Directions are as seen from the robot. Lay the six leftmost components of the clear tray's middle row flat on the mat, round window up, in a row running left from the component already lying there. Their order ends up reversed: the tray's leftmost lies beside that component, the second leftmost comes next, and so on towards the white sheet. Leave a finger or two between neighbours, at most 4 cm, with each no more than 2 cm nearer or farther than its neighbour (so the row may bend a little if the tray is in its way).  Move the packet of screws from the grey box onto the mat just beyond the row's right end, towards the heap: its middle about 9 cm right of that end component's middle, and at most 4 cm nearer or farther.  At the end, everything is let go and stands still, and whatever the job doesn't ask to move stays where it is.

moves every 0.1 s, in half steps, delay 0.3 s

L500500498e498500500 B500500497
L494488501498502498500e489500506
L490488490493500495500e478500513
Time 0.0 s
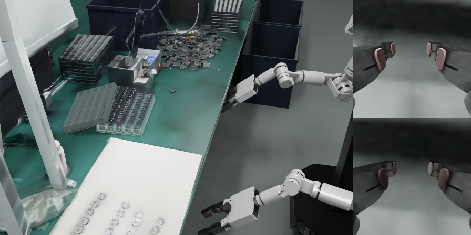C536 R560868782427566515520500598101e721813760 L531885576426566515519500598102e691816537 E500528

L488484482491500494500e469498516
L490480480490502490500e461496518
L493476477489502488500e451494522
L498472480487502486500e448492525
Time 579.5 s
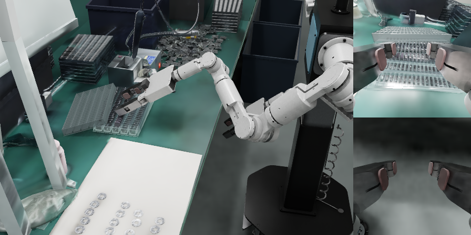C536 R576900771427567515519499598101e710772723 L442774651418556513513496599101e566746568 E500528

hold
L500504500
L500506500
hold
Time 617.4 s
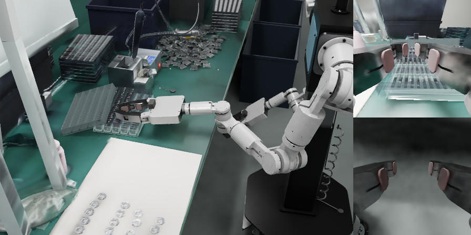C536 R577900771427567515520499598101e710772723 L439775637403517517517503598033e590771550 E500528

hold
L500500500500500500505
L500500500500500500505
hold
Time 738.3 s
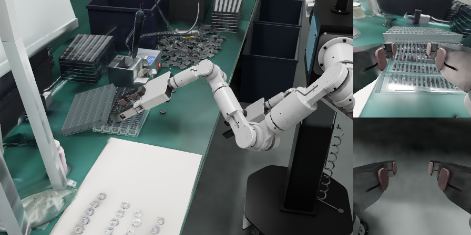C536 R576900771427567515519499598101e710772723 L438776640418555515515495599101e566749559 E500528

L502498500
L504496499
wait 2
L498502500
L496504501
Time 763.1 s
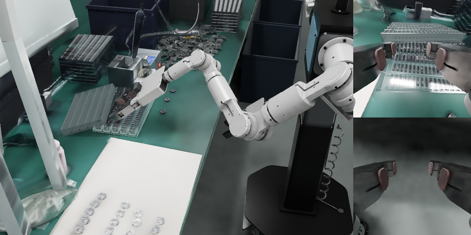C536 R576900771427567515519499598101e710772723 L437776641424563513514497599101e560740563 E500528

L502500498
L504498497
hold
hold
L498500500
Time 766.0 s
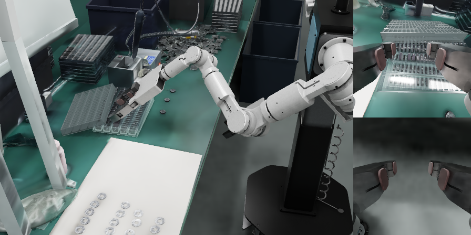C536 R576900771427567515519499598101e710772723 L436776641427567513514496599102e558736565 E500528

L502498498498500490500
L500494500
L498496500
L498500500
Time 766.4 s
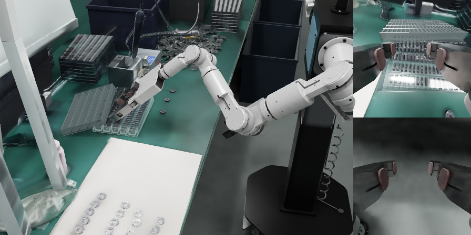C536 R576900771427567515519499598101e710772723 L436776641429570512514497599101e557733564 E500528

L498502500
Le493490497
Le493490497
L500498498500498498500
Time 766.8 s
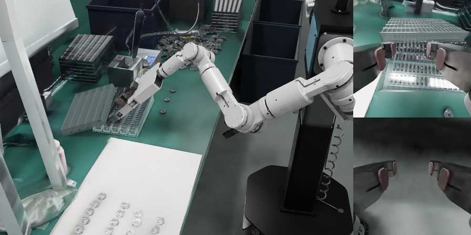C536 R576900771427567515519499598101e710772723 L436776641430570512514497599101e556731565 E500528

L502496500
hold
hold
L498502500
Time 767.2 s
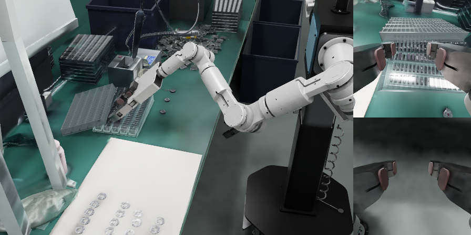C536 R576900771427567515519499598101e710772723 L436776641430571512513497599102e555730565 E500528

L496504501
hold
Le495492495
Le495492495
hold
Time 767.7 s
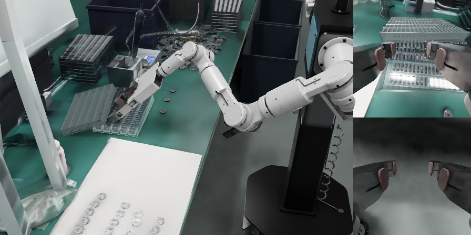C536 R576900771427567515519499598101e710772723 L436776641430571511513497599102e555730565 E500528

hold
hold
L502498500
hold
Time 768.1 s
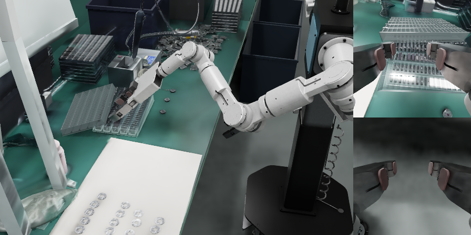C536 R576900771427567515519499598101e710772723 L436776641430571512513496599101e555730565 E500528

L496496501
L492492502
L498482500502500510500
L506474499502502522500
L508488498501502516500
L500500500503500516500
L493494504505500524500
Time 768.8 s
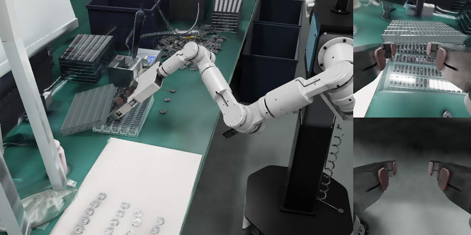C536 R576900771427567515520499598101e710772723 L436773641425566512513497599102e556733562 E500528

L498502500501502514500e527544493
L504510497e518522507
L502504500
hold
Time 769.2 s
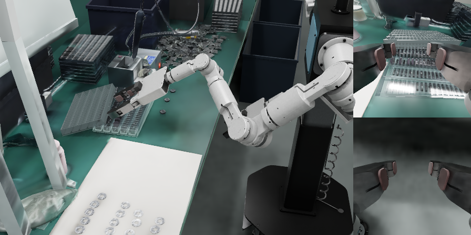C536 R576900771427567515520499598101e710772723 L435774641418556513514497599102e559741558 E500528

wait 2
L500496490501500504478
L502492477500500508478
L503494473500500510500
L503496473500502510500e531542482
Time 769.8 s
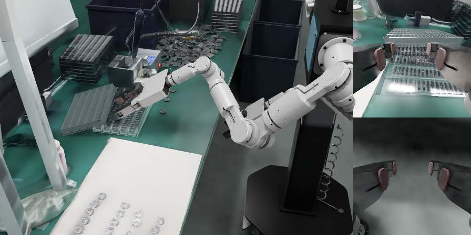C536 R576900771427567515520499598101e710772723 L435771641417554514515496599078e562745557 E500528

L501498473500502508500e534542487
L502500477501498506500
L502502481498500513486
L502504481498502519487
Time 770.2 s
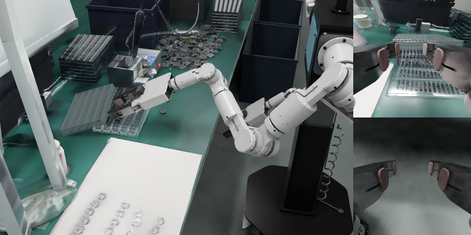C536 R576900771427567515520499598101e710772723 L435770635414548515516498599078e566751552 E500528

L505510483497502517500e542542475
L505510483497502515490e545540483
L505512485498502513488
L504510487498502513500
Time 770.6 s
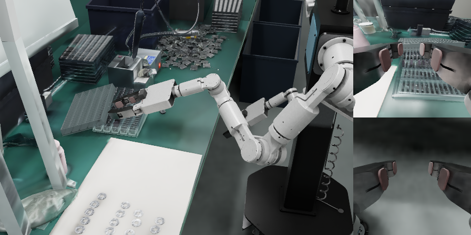C536 R577900771427567515520499598101e710772723 L436770632408537515516501599065e572757547 E500528

L503508485498500513500
L502508489499500506500e528520496
L502508491497500507489e528520498
L502508489500500510490
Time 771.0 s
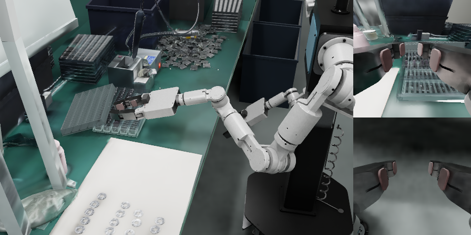C536 R577900771427567515520499598101e710772723 L436769629405527516517502598047e579763543 E500528

L502508491498502511500
L502508489498502509500
L500506492500500508500
L501504494499500506500e518512500
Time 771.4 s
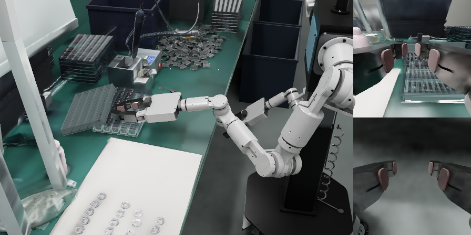C536 R577900771427567515520499598101e710772723 L437770628404521517518505598033e584767541 E500528

L501506496498500502496e516510501
L499508496
L500506498
L500504498
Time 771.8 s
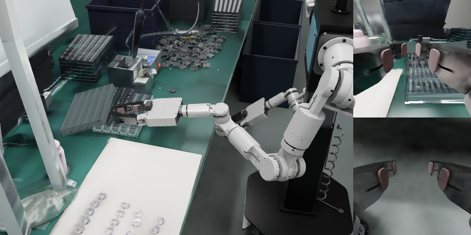C536 R577900771427567515520499598101e710772723 L437771627403517517518506598033e586768539 E500528

L500506498
L500506498500500502506
L500504498500500502506
L500506498
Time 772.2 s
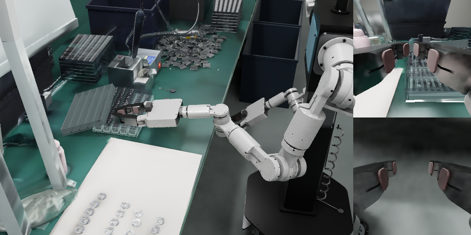C536 R577900771427567515520499598101e710772723 L437772627403517517518506598025e587769539 E500528

L500506498
L500506498
L500504500498500500506
L500502500498500500505
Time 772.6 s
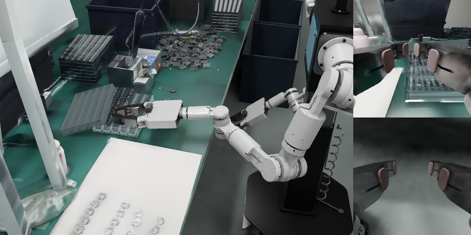C536 R577900771427567515520499598101e710772723 L437773626403516517518506598024e587769539 E500528

hold
hold
hold
L500500500500500500505
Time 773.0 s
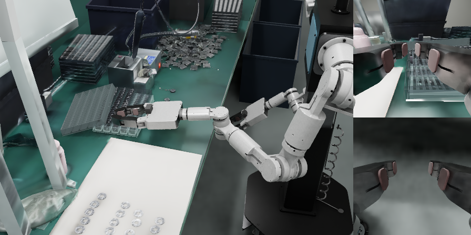C536 R577900771427567515520499598101e710772723 L437774626403516517518506598026e588769538 E500528

L500500500500500500505
hold
hold
hold
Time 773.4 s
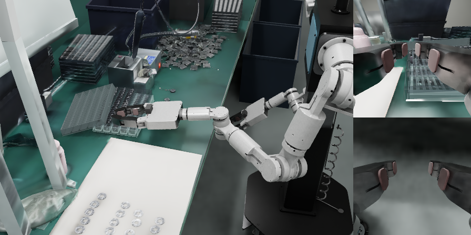C536 R577900771427567515520499598101e710772723 L437774626403516517518506598032e588769538 E500528

L500500498500500500505
L500500500500500500505
hold
hold
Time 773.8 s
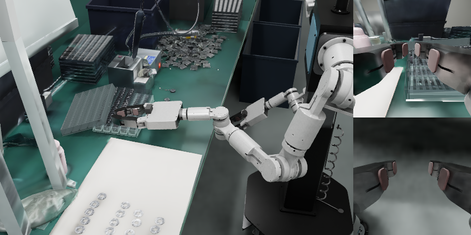C536 R577900771427567515520499598101e710772723 L437774626403516517518507598033e588769538 E500528

hold
L500500500500500500505
L500500498500500500505
hold
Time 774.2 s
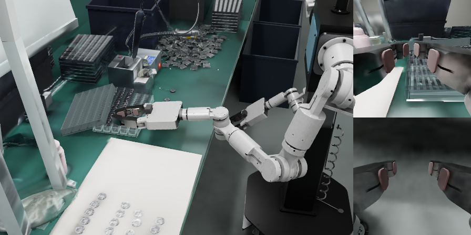C536 R577900771427567515520499598101e710772723 L436774626403516517518507598028e588769538 E500528

hold
hold
hold
L500498500500500500505
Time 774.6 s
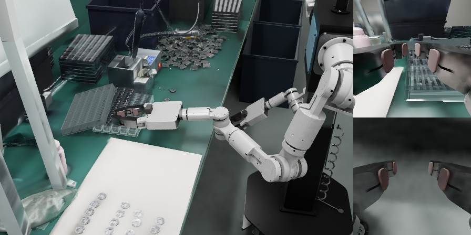C536 R577900771427567515520499598101e710772723 L436774626403516517518507598026e588769538 E500528

hold
hold
hold
hold
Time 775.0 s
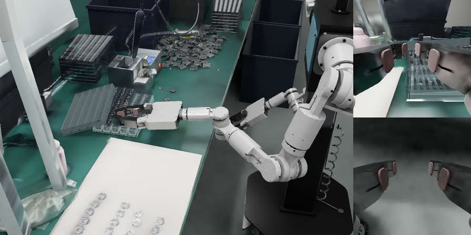C536 R577900771427567515520499598101e710772723 L436774626403516517518507598029e588769538 E500528

L500500500500500500506
hold
hold
hold
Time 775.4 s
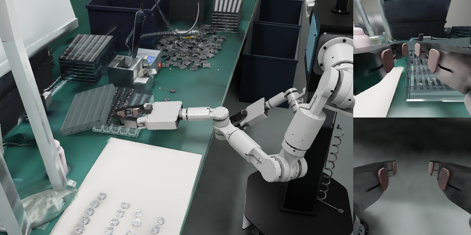C536 R577900771427567515520499598101e710772723 L436774626403516517518507598033e588769538 E500528

hold
L500500500500500500505
L500500500500500500505
hold
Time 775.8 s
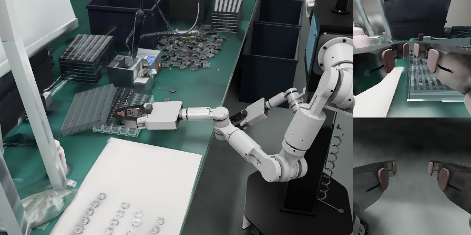C536 R577900771427567515520499598101e710772723 L436774626403516517518507598030e588769538 E500528

hold
hold
L500500500500500500505
L500500500500500500505
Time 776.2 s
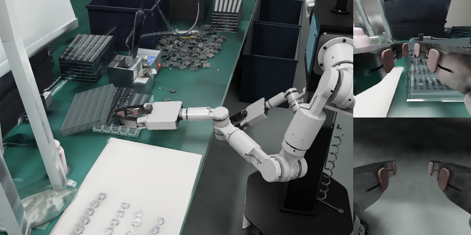C536 R577900771427567515520499598101e710772723 L436774626403516517518507598025e588769538 E500528

hold
hold
hold
hold
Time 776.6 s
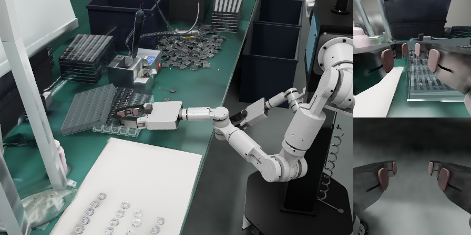C536 R577900771427567515520499598101e710772723 L436774626403516517518507598027e588769538 E500528

L500500500500500500505
hold
hold
hold
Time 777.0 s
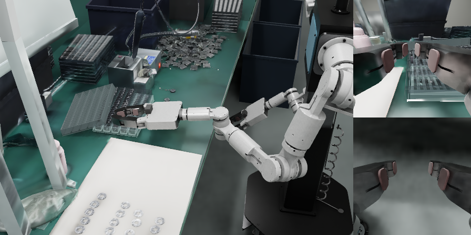C536 R577900771427567515520499598101e710772723 L436774626403516517518507598032e588769538 E500528

hold
L500500500500500500505
L500500500500500500505
L500502500
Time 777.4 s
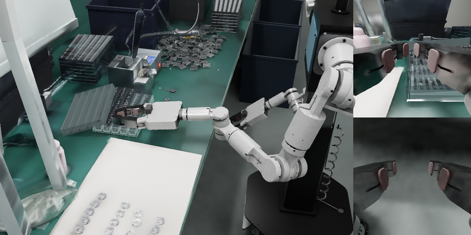C536 R577900771427567515520499598101e710772723 L436774626403516517518507598026e588769538 E500528

L500504498
L500506498
L500506500
L500504500500500500505
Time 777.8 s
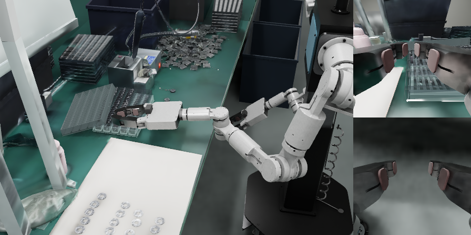C536 R577900771427567515520499598101e710772723 L437774626403516517518507598025e588769538 E500528

L500502500
L498504500
L498506500
L498506500500500500506
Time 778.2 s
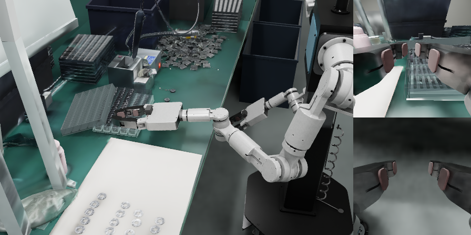C536 R577900771427567515520499598101e710772723 L437775626403516517518507598029e588769538 E500528

L498504500500500500505
L498504500
hold
L498504500
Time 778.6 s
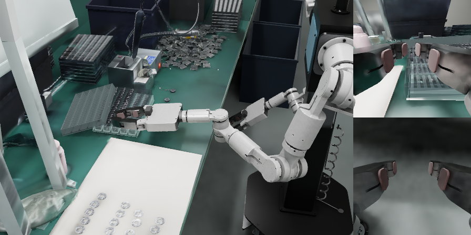C536 R577900771427567515520499598101e710772723 L436776626403516517518507598029e588769538 E500528

L500506500500500500505
L500504500
hold
hold
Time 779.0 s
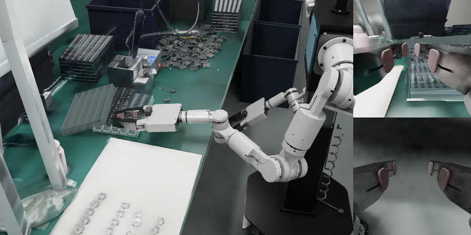C536 R577900771427567515520499598101e710772723 L436777626403515517518507598029e588769538 E500528

hold
hold
hold
hold
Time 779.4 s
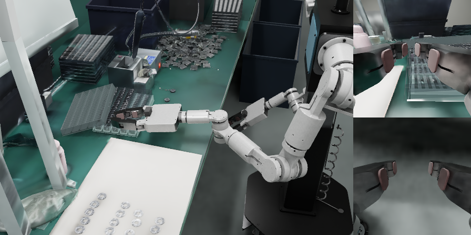C536 R577900771427567515520499598101e710772723 L436777625403515517518507598032e588769538 E500528

hold
hold
hold
hold
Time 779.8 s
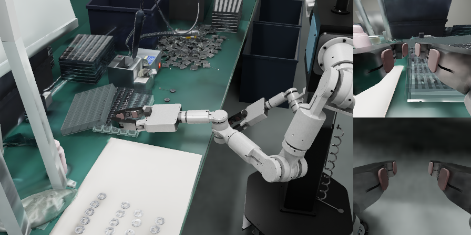C536 R577900771427567515520499598101e710772723 L435777625403515516518507598028e588769538 E500528

hold
hold
L500500502
L498498502
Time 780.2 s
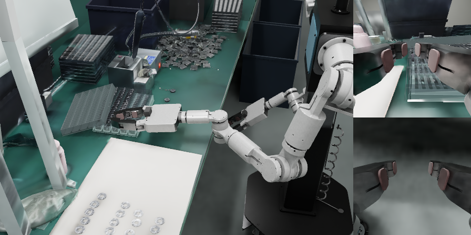C536 R577900771427567515520499598101e710772723 L435777625403515516518507598032e588769538 E500528

L498498502
L499498504
L498500502
L500502500
L500502500
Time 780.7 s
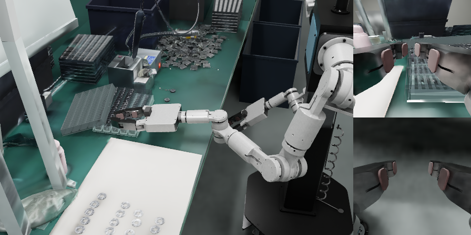C536 R577900771427567515520499598101e710772723 L435777626403515516517507598031e588769539 E500528

L498502502
hold
hold
hold
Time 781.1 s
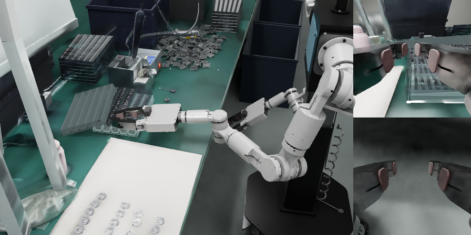C536 R576900771427567515520499598101e710772723 L435777626402515516517507598030e588769539 E500528

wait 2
L502498502
L502496502
L500496502
L501496504
L501496504
L503498504
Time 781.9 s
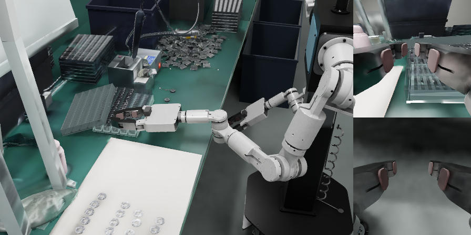C536 R576900771427567515520499598101e710772723 L435777626403515516517507598031e588769539 E500528

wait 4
L500496500
L500492500
L500490500
L500490500
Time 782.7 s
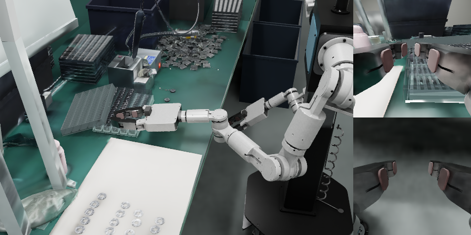C536 R576900771427567515520499598101e710772723 L435777626403516516517507598031e588769539 E500528

L500490500
L500490498
L500494498
hold
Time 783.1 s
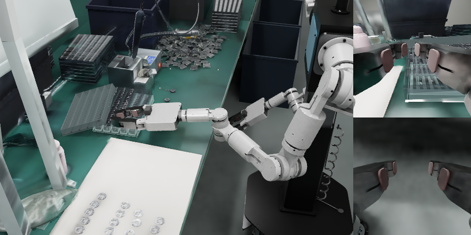C536 R576900771427567515520499598101e710772723 L436776626403516516518507598030e588769539 E500528

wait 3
L500498500
L500500500
L500504500
L500504500
L500504500
L500504500
L500504500
L500504500
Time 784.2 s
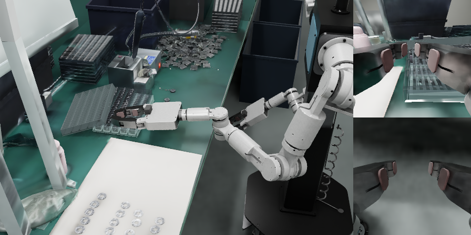C536 R576900771427567515520499598101e710772723 L436775626403516516518507598030e588769539 E500528

L500502500
L500504500
L498506500
L498504500
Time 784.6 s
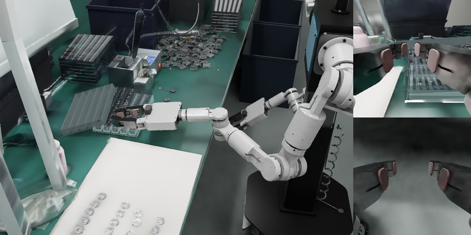C536 R576900771427567515520499598101e710772723 L436775626403516516518507598030e588769539 E500528

L500504500
L500504500
hold
hold
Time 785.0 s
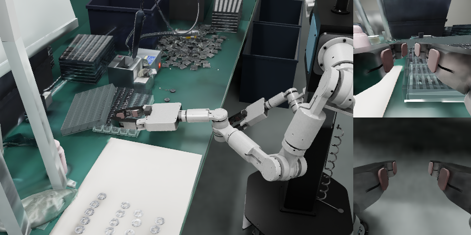C536 R576900771427567515520499598101e710772723 L436776627403516516518507598030e588769539 E500528

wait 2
L502496502
L502492502
L500488500
L500488500
L500490500499502504500
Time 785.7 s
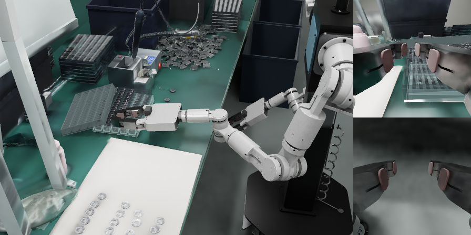C536 R576900771427567515520499598101e710772723 L436777627403516516518507598030e588769539 E500528

L500492498500502508500
L499496496498500509500
L500500498497500507500
L500502500499500504496
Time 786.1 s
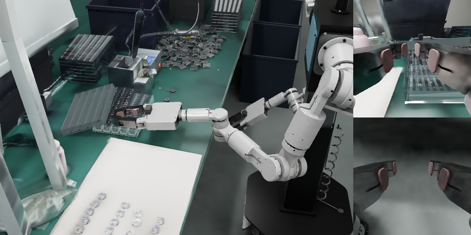C536 R576900771427567515520499598101e710772723 L436773627402512517518508598030e588769539 E500528

L500506498
L500506500
hold
hold
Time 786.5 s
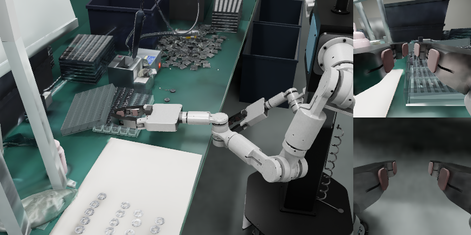C536 R576900771427567515520499598101e710772723 L436774627402509517518509598026e588769538 E500528

hold
hold
hold
hold
